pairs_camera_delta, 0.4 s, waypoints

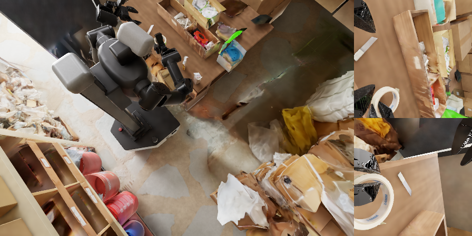R -176 -613 1509, -37 -63 69, 90 -42 11, 16. L -276 -761 1432, 77 -9 63, 30 92 -23, 92. Camera 2208, 0 -23 -97

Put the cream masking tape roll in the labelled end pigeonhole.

R: position x=-18 y=+156 z=-5 rotation rx=+10.7 ry=-4.2 rz=-22.1 grip=-16
